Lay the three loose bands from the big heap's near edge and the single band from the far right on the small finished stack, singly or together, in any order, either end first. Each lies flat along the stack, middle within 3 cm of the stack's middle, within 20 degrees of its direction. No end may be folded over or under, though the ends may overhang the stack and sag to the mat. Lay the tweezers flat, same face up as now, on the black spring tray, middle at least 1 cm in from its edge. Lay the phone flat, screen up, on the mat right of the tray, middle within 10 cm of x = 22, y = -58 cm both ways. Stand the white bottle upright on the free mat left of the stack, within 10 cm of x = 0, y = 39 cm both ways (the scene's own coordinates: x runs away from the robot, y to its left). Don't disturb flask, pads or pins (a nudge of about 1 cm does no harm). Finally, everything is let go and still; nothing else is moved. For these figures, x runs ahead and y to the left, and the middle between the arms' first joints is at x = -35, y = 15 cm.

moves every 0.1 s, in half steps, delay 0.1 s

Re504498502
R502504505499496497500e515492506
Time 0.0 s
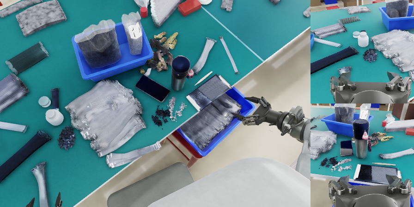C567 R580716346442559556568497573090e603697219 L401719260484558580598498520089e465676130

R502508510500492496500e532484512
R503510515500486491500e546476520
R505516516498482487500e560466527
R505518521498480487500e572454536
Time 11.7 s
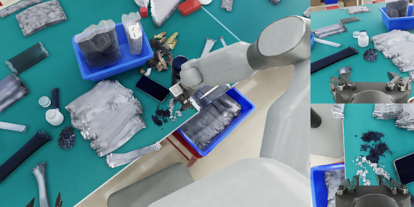C567 R513751351491600498441496581039e568600331 L401719260484558580598498520089e465676130

R370514438497496505500
R371514441497498505500
R387512445497498505500
R400510454
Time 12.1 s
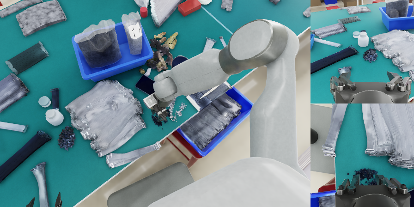C567 R491753342487599497441495581039e557604333 L401719260484558580598498520089e465676130

R432508466498498504500
R451506477
R479504489
R491500495
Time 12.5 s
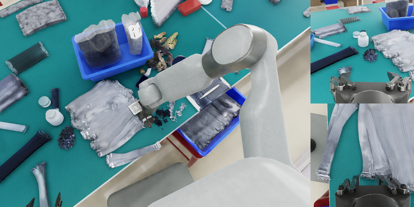C567 R481754337486599496440495580039e550607334 L401719260484558580598498520089e465676130

hold
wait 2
R493506492
R483512484
R475520475498502499500
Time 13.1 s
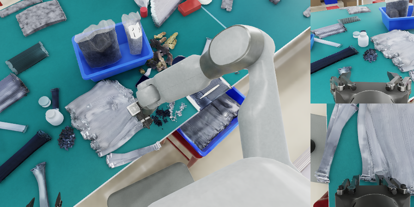C567 R479756335486599496441495581039e547609334 L401719260484558580598498520089e465676130

R472524472
R481526481
R492526489
R499522497
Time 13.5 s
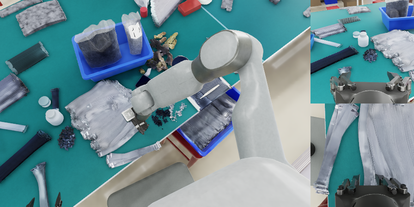C567 R476760332486599496442495581039e544612334 L401719260484558580598498520089e465676130

R499518497
R501510498
R501504498
hold
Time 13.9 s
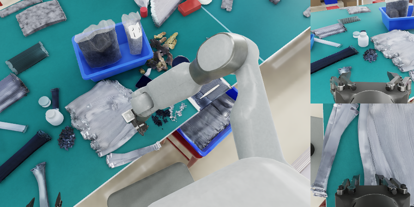C567 R475762332486599496442495581039e543614334 L401719260484558580598498520089e465676130

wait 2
R501506498
R500510500
R500500500
hold
R500498500
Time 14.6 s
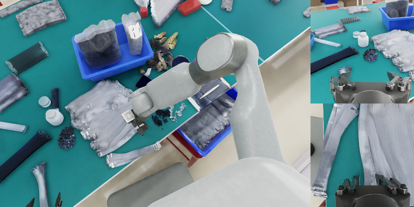C567 R475762332486599496441495581040e543614334 L401719260484558580598498520089e465676130

R502498501
R503498499
R503498499500500500460
R502500501500500500460
R502500501500500500473
R502500501500500500474
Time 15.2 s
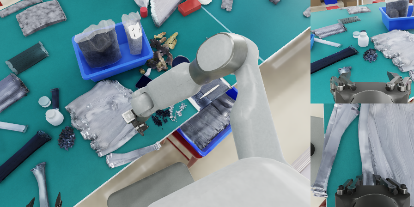C567 R475762332486599496441495581026e543614334 L401719260484558580598498520089e465676130

R502500501500500500474
R500500500500500500474
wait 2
R500488500496500500490
R498478499493500501490
R484448496491500504490
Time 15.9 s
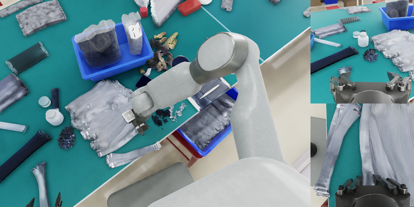C567 R476760331486599493441498581026e544612334 L401719260484558580598498520089e465676130

R472426485489500508490
R445408471492500511490
R429404458491500513490
R422402450491500513490
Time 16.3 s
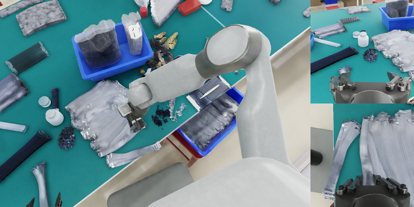C567 R467744325480597485441501581026e547605333 L401719260484558580598498520089e465676130

R424404451493500512490
R423404448493498512490
R422404445493498514490
R421408445493498514490
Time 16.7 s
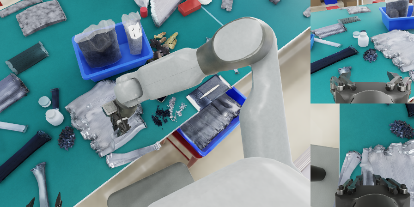C567 R451723314471593479442500581026e546597330 L401719260484558580598498520089e465676130

R420410442493498512490
R425440445495512509490e468474483
R431466446497526505490
R447490447500526500490
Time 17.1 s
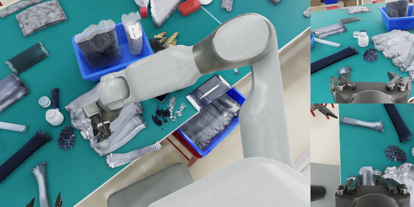C567 R437713304463591481454500589026e541594328 L401719260484558580598498520089e465676130

R449498446500524500490
R458504451500522500490e447490481
R464504452498520499490e447482476
R479506471501516498490
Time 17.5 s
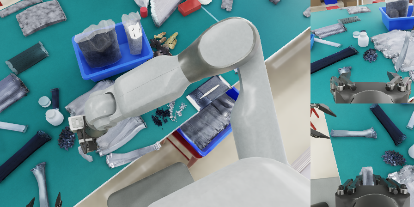C567 R429713297461591488470500595026e534593326 L401719260484558580598498520089e465676130

R489506478500514500490
R507510483500508500490
R519516485501502498490e497492494
R549524501500500496490e514488499
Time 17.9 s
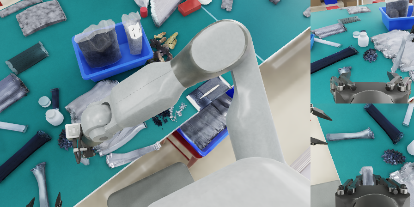C567 R430715294460591490476500597026e533592325 L401719260484558580598498520089e465676130

R573528516
R587526523500500496490
R594520523
R593518524499502497490
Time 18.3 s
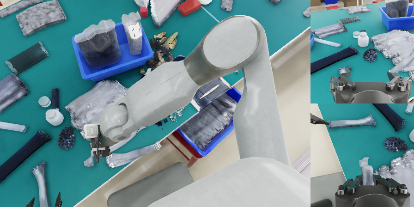C567 R449721299463593491474500597026e542590326 L401719260484558580598498520089e465676130

R593522524500502496490e556478498
R579542521502502492490e520488497
R568562520504502488490
R565572514503500486490
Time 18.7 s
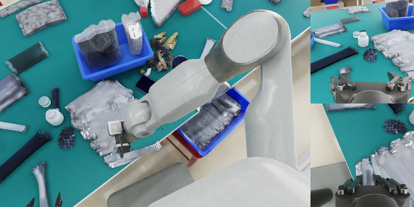C567 R462729303467594493475499597026e547590327 L401719260484558580598498520089e465676130

R569574511501500485490
R572568513503500486490
R575566517502500488490
R576564515501500489490
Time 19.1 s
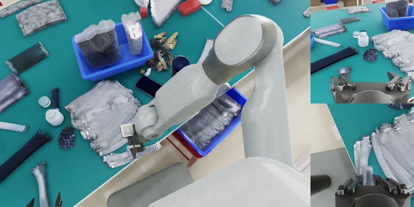C567 R478744307477597495475499597026e547596330 L401719260484558580598498520089e465676130

R577562516500502491490
R558560510500502491490
R542560506501502489490e477536508
R519548503502500492490
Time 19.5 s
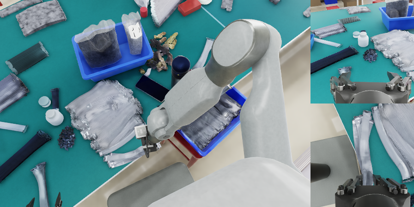C567 R489755309483599496476500597026e546601332 L401719260484558580598498520089e465676130

R507538499501500494490
R501520498
R501508498
hold
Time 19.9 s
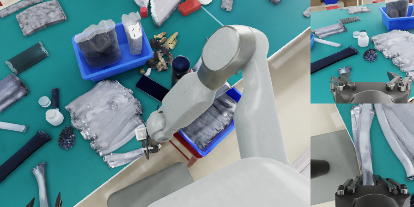C567 R489759309485599496476500597026e543604332 L401719260484558580598498520089e465676130

hold
R500502500500498500515
R500500500500500500515
R500500500500500500512
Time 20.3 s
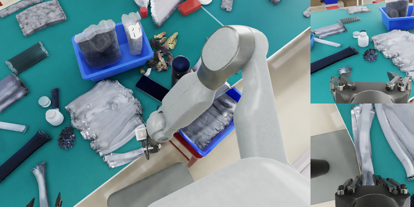C567 R490759309485599496476500597037e543604332 L401719260484558580598498520089e465676130

hold
hold
hold
hold
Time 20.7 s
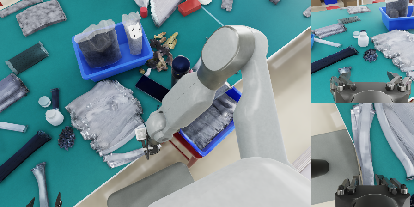C567 R490759309486599496475500597039e543603332 L401719260484558580598498520089e465676130

R498488499
R498476499
R495466509502498501500
R493462517502494501500
R486476540504486502500
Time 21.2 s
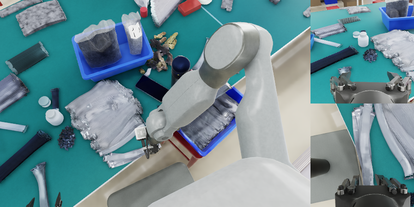C567 R489753311486599496471500596039e543600331 L401719260484558580598498520089e465676130

R480492559504478502500
R476502580506472501500
R473504590508470502500
R477506583506472501500e495512504
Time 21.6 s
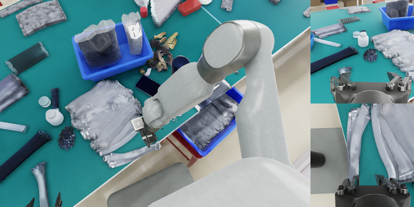C567 R484753325485599496451497587039e542599330 L401719260484558580598498520089e465676130

R481506574504476500500e503520508
R482504551504484502500
R487502538504490502500
R494502515
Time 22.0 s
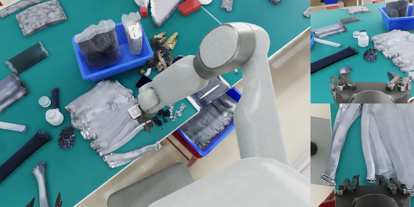C567 R481754334485599496442495581039e542600330 L401719260484558580598498520089e465676130

R499502506e509510505
Re511508506
hold
hold
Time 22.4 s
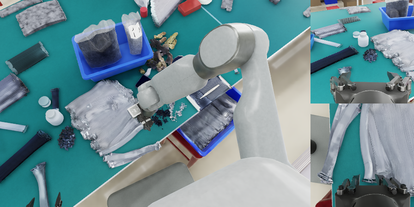C567 R481754335486599496441495581039e542601331 L401719260484558580598498520089e465676130

hold
R491506495
R482514491
R475522482
R472526481e494540511
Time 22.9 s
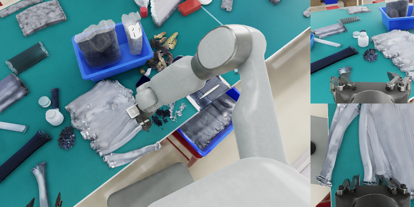C567 R478756333485599496442494581039e541604332 L401719260484558580598498520089e465676130

R481526485e505542512
R491524491
R501522498
R500518500
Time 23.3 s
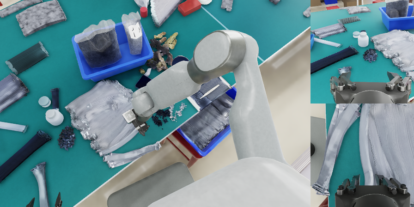C567 R476761332485599496442495581039e540610333 L401719260484558580598498520089e465676130

R498510499
Re509510505
Re510508503
hold
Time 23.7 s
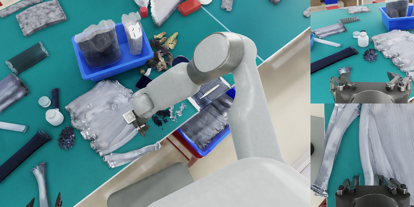C567 R476762332485599496441494581039e540611333 L401719260484558580598498520089e465676130

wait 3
R501504498
R501508498
R500500500
hold
R500498500
R502498501
hold
R500498500500500500460
R500500500500500500460
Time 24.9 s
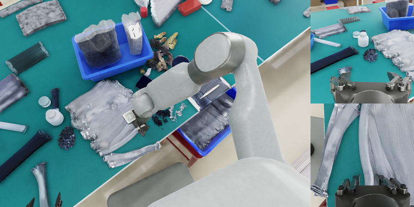C567 R476762332485599496442495581026e541612334 L401719260484558580598498520089e465676130

R500500500500500500473
R500500500500500500476
R500500500500500500476
R500500500500500500476
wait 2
R500490500497500501490
R499480497493500501490
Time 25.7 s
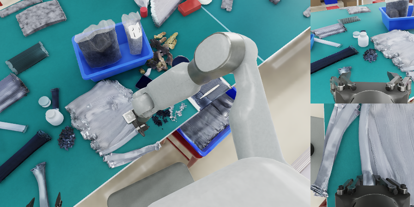C567 R476762331485599495441495581025e541611333 L401719260484558580598498520089e465676130

R489454494490500502490
R477432492488500505490
R449412477490500511490e530464495
R436406464491502513490e526466493
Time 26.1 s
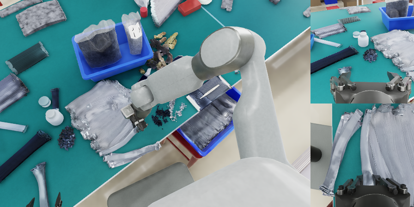C567 R472750328483598487441500581025e544605333 L401719260484558580598498520089e465676130

R424404451493500514490
R428406453493500512490
R425406449493500512490
R425408449493498512490
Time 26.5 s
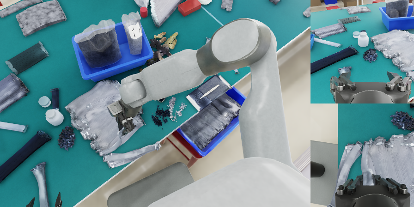C567 R456729317473594481442500582025e546598330 L401719260484558580598498520089e465676130

R424408446493498512490
R423410448493500512490
R426436447495510509490
R429462447497522505490
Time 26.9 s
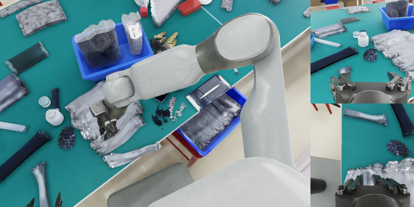C567 R442715308466592479446500584025e544594328 L401719260484558580598498520089e465676130

R440486441498526504490
R448498443499526502490e446490483
R459506449498524499490e440482477
R465506459501520498490
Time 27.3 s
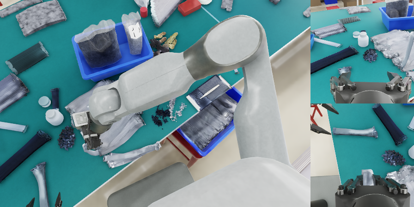C567 R430713298460591486467500594025e536593326 L401719260484558580598498520089e465676130

R477508470501516498490
R489508474500514500490
R508514484499508497490
R523518487e495490493
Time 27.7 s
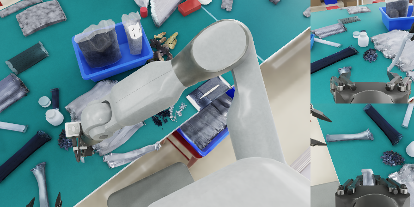C567 R429714295460591490475500597025e533592325 L401719260484558580598498520089e465676130

R550526504500500496490e514486499
R577532516504500493490
R590526523
R593520524
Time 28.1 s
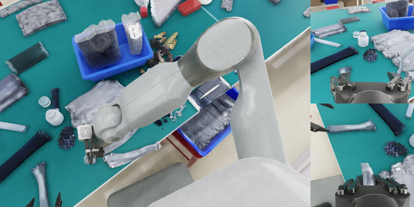C567 R444720297462592491474499597025e539590326 L401719260484558580598498520089e465676130

R594520527500502496490
R595522525498502495490e555480499
R581542522502502492490e523490499
R571564524505502487490
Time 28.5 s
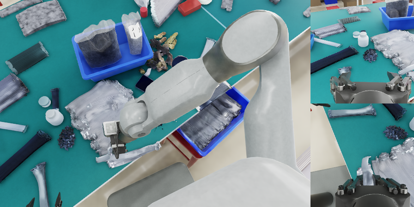C567 R461727302466594492475499597025e547590327 L401719260484558580598498520089e465676130

R569570516503500486490
R572570513501500485490
R576566515501502485490
R577564518502502488490e498520508
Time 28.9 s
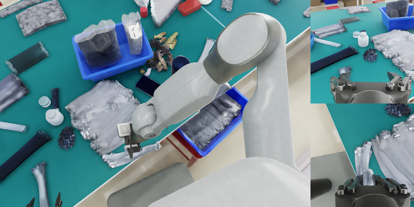C567 R473738305475597494475500597025e547593328 L401719260484558580598498520089e465676130

R577564516503500490490
R580564515501500489490
R561562509501502489490
R541560508501502489490
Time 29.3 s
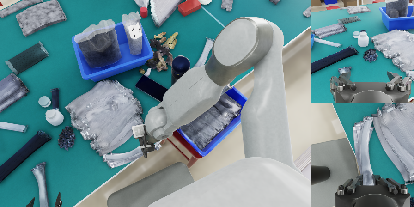C567 R487750309481598496476499597025e546598330 L401719260484558580598498520089e465676130

R520548501499500493490
R509538500501500494490
R503520499
R502508496
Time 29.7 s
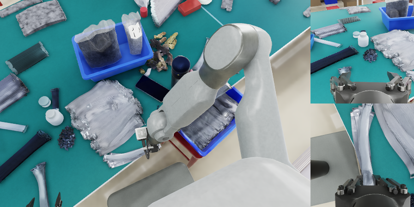C567 R489758309485599496476500597025e544603332 L401719260484558580598498520089e465676130

hold
hold
R500502500500500500516
R500502500500500500516
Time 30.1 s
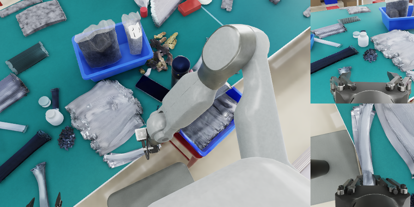C567 R489758309485599496476500597026e543603332 L401719260484558580598498520089e465676130

R500500500500500500514
hold
hold
hold
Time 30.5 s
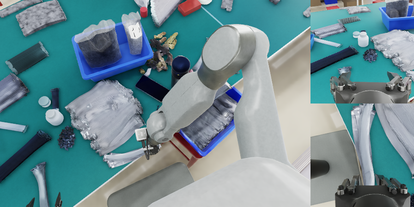C567 R490758309485599496476500597040e544602331 L401719260484558580598498520089e465676130

hold
R499486502
R500470500
R505454507
R513444514499504502500
R538462540501516503500
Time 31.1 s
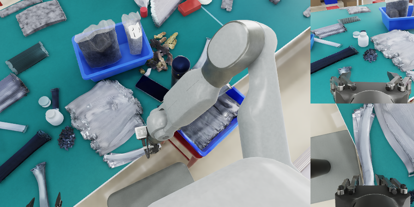C567 R490750310485599496476500597040e548598330 L401719260484558580598498520089e465676130

R560486559503526504500
R584502576503534504500e577486495
R594504584501536503500e585488493
R604506591502538501500
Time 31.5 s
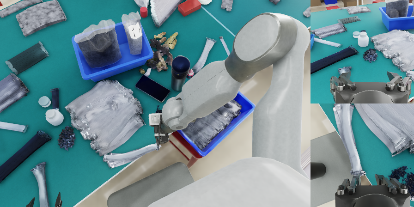C567 R505749323483599501496499600040e563594329 L401719260484558580598498520089e465676130

R597506594503540504500
R600506593503540504500
R600504593503540504500
R598504593502540505500
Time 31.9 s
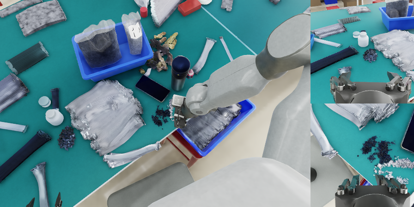C567 R525750342482598507523497597040e580594326 L401719260484558580598498520089e465676130

R598506593503538506500
R600506593504538505500
R601506592503540504500
R600506593503540504500
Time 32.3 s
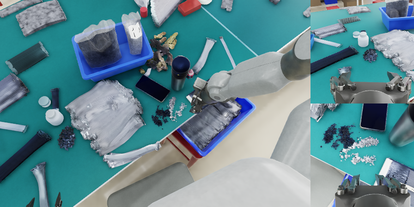C567 R546751363482597515551497586040e595598322 L401719260484558580598498520089e465676130

R601508592503538504500e566534478
R602508590503538504500e563540479
R599508591503540506500
R597508590503538504500
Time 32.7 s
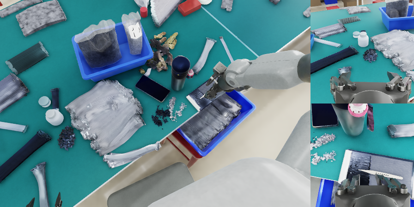C567 R563752379483596520570497571040e603603319 L401719260484558580598498520089e465676130

R600508589503538504500
R599508591503538504500e514538503
R603510588503538504500
R599510586503536504500
